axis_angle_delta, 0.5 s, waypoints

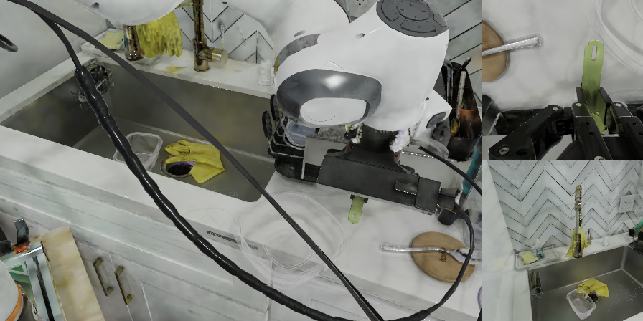R 582 -167 93, 22 17 -96, -60 80 0, 18. Camera 166 -468 562, 40 65 -64, 85 -52 0

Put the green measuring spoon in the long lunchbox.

position: -14.5 14.5 1.1; rotation: -0.31 0.93 -0.21 4.6; gripper: 0.0
